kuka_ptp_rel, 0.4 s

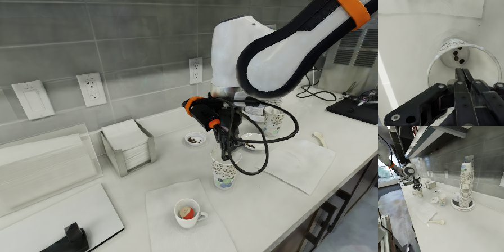R joints 26 8 -4 -130 -1 136 132, 491 192 110, -2 -1 -100, 95 -33 -2, 5. Camera 231 544 447, 67 -56 -48, -66 -75 -3

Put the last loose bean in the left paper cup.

PTP_REL {A1 -0.07, A2 1.19, A3 0.02, A4 -0.32, A5 0.13, A6 1.51, A7 -0.13}
GRIP(0.3)
